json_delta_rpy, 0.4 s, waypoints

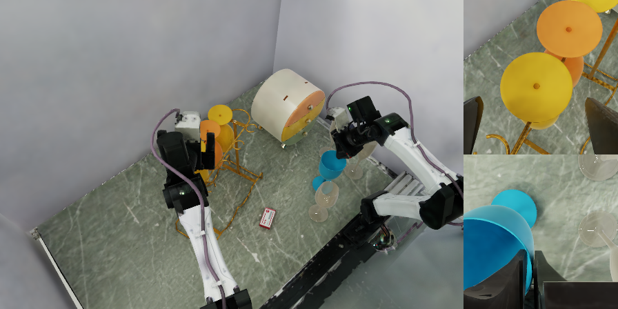R 206 -338 184, 50 3 -87, 2 -100 -2, 5. L 427 96 380, 69 -62 -38, -68 -73 -3, 87. Camera -65 369 1153, 43 -37 -82, -65 -76 0

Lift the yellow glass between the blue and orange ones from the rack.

{"right": {"position": {"x": 0.1, "y": 0.0, "z": -10.4}, "rotation": {"roll": 0.7, "pitch": 0.0, "yaw": 0.0}, "grip": 0.00}, "left": {"position": {"x": 7.8, "y": -6.8, "z": -14.6}, "rotation": {"roll": -0.1, "pitch": -0.1, "yaw": 0.3}}}
